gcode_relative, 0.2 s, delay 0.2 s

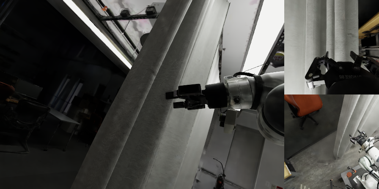R 481 44 573, 91 12 -38, -13 99 1, 88. Camera 247 456 462, 64 -74 20, -74 -54 39

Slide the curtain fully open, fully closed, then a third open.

G91 G1 X-20.1 Y-2.8 Z0.4 A0.0 B0.0 C0.1 S87.8
